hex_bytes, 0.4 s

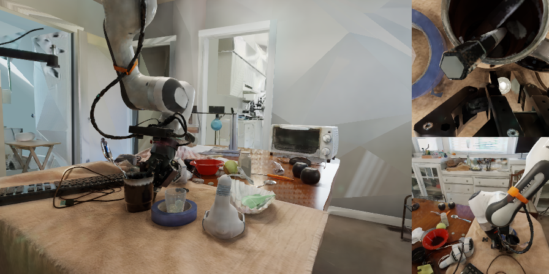R -151 226 619, -23 91 -35, -83 0 55, 18. Camera 244, 0 9 100, 100 -3 0

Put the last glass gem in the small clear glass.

8396615477FB749808FF7
